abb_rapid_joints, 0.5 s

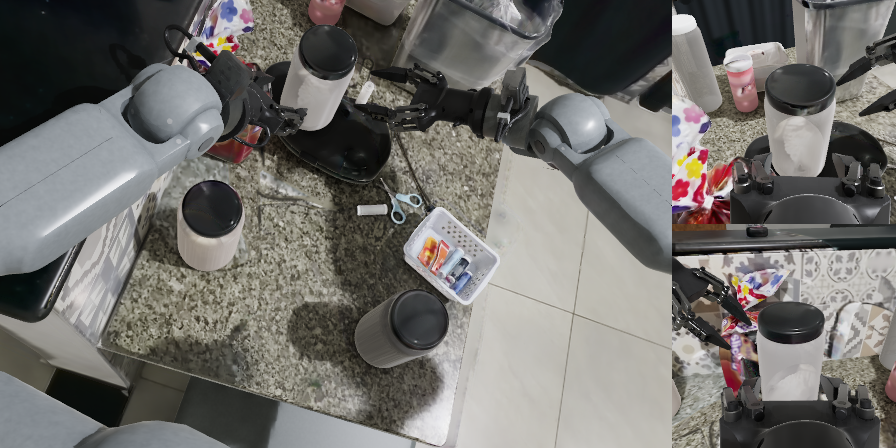R joints 15 72 -75 54 72 1 -40, 628 165 206, 12 88 -47, 99 -14 0, 70. L joints 32 -21 13 -102 -66 32 -1, 565 278 205, 70 -34 -63, -43 -90 1, 70. Camera 64 252 985, 39 -12 -91, 27 -93 24
T_ROB_R: MoveAbsJ [15.2,71.5,-75.2,53.7,72.2,1.2,-39.6], vmax, fine, tool0;
T_ROB_R: g_MoveTo 69.6;
T_ROB_L: MoveAbsJ [32.4,-20.9,13.2,-102.4,-66.2,32.1,-0.5], vmax, fine, tool0;
T_ROB_L: g_MoveTo 70.0;

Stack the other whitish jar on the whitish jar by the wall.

T_ROB_R: MoveAbsJ [14.4,77.1,-74.6,48.2,72.7,0.9,-40.0], vmax, fine, tool0;
T_ROB_R: g_MoveTo 68.9;
T_ROB_L: MoveAbsJ [23.3,-27.3,19.2,-96.8,-64.9,35.4,-0.4], vmax, fine, tool0;
T_ROB_L: g_MoveTo 69.4;
